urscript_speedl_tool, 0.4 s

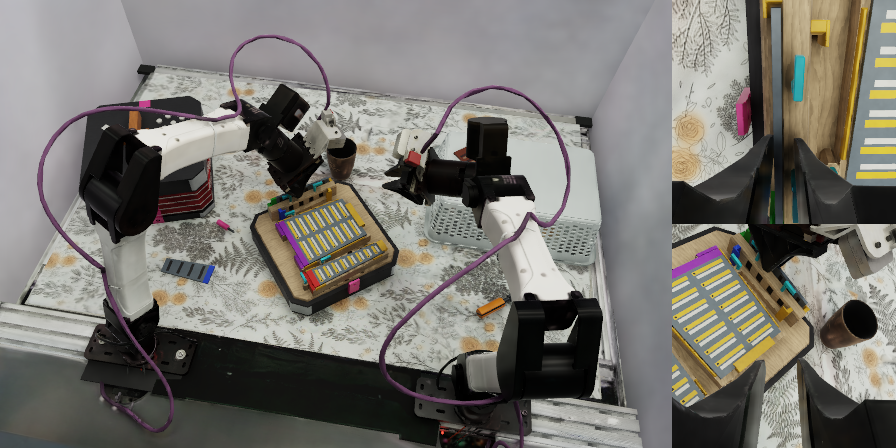R 97 738 610, -88 30 37, 25 -37 89, 18. L -69 888 706, 44 87 21, 48 -3 -88, 11. Camera 988, 1 82 57, 100 -1 0

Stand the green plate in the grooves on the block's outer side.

speedl(in_tool([0.000, 0.000, 0.000, 0.00, 0.00, 0.00]), a=5) # right
rq_move(203) # right
speedl(in_tool([0.009, 0.001, -0.025, -0.01, -0.03, 0.01]), a=5) # left
rq_move(225) # left
